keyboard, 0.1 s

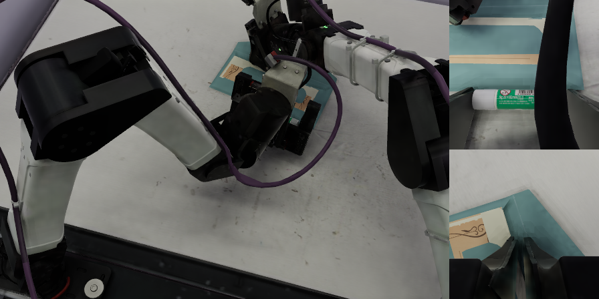R 64 681 633, -55 59 59, 72 -2 70, 4. L 103 683 491, 44 38 81, 88 -1 -47, 90. Camera 702, 0 86 52, 100 0 0

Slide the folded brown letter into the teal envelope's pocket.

-
